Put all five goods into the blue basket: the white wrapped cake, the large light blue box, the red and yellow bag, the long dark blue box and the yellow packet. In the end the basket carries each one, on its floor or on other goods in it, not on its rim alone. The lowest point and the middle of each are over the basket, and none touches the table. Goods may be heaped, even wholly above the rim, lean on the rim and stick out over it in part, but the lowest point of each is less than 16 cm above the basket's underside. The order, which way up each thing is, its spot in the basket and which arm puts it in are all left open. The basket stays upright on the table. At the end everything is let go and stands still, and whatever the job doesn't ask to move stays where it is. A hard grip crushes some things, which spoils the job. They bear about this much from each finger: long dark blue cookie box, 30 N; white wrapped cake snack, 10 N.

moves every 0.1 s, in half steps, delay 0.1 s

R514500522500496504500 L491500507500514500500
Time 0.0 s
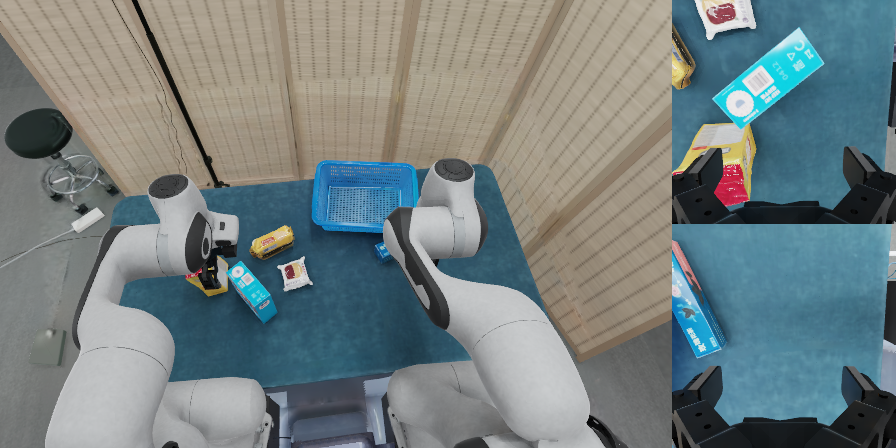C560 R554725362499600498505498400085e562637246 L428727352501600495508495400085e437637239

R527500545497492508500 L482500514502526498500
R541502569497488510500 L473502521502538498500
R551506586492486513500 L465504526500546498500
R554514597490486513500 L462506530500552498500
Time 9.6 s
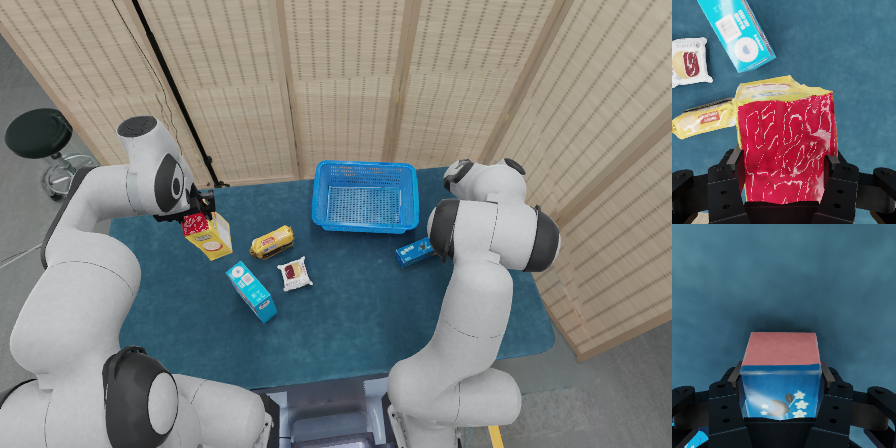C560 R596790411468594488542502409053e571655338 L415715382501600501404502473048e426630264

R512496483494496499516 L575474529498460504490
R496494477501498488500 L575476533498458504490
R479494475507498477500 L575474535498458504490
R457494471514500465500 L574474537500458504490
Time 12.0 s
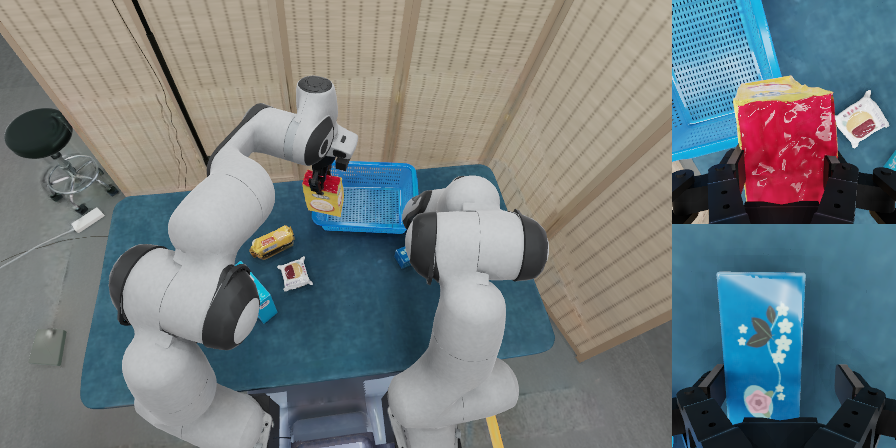C560 R586790403499600500543500410076e558644327 L496721415502600500473500404048e448638306

R502504502 L551516534502464504490
R502504502 L541518533502468504490
R502504502 L527506529504474504490
R502504502 L515500524506480505490
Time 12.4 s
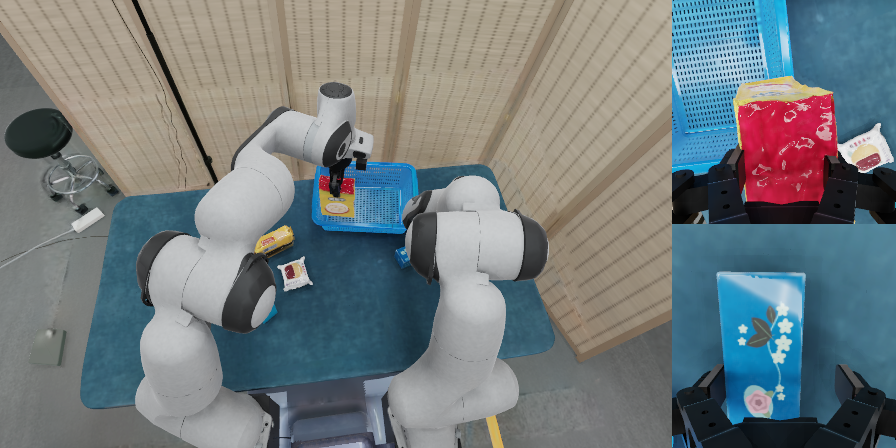C560 R586790403499600500543500410076e558644327 L504729417501600497484498401048e452642312

R502504502 L506492521506484503490
R502504502 L500488518508486503490
R502504502 L496484516508488503490
R502504504 L496482514508488503490
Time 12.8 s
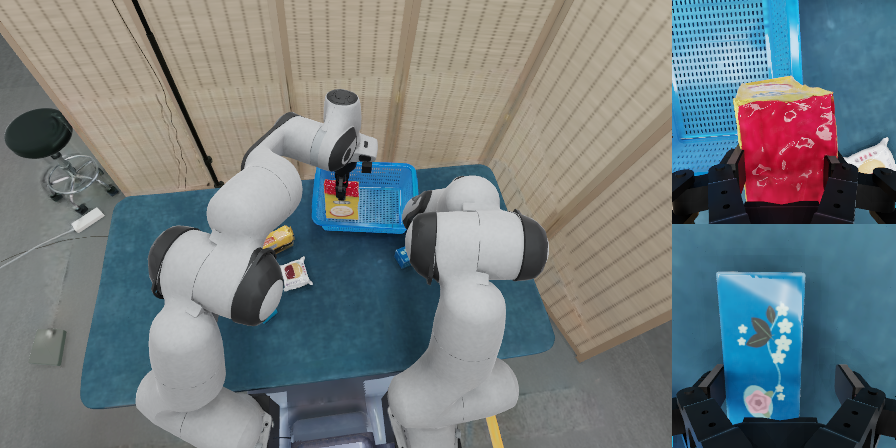C560 R586790403499600500543500410076e558644327 L506735419501600497488497401048e454645316

R502504504 L495480509506490505490
R502504504 L495478508506490505490
R502502504 L495478508506490505490
R502502504 L495478509508490505490
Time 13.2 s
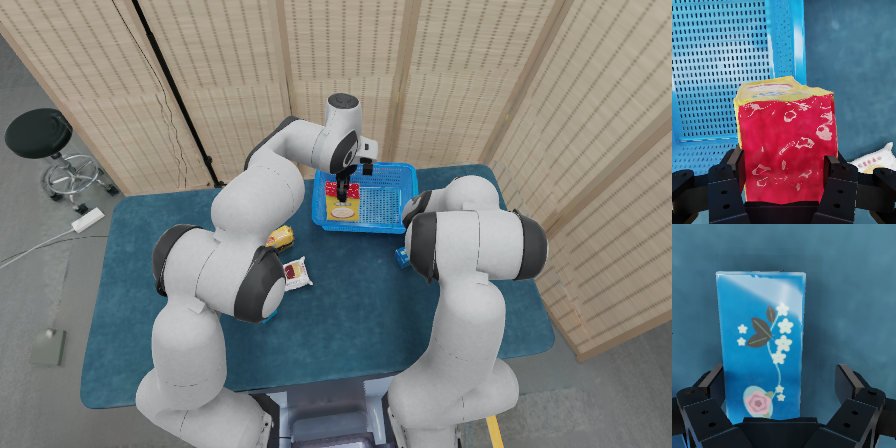C560 R586790403499600500543500410076e558645328 L507739419501600497489497401048e455646317

L493474509508490503490
L491468509508490503490
R502498502 L489464507508490505490
R500496502 L489460505506492505490
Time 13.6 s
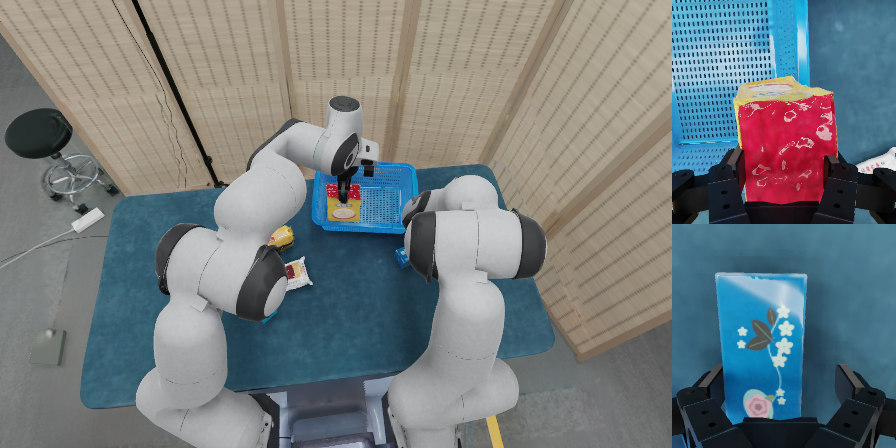C560 R586791403499600500543500410076e558645328 L508741420501600497490497401048e455646318

L489460505506492505490
L487460505506492505490
L487460505506494505490
L490466501504496502490
